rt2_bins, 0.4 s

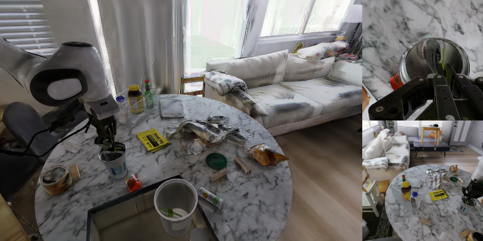R 459 -52 136, 0 0 -100, 83 56 0, 9. Camera 232 -521 576, 66 48 -58, 59 -81 0

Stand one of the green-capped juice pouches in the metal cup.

0 128 128 128 128 127 128 166
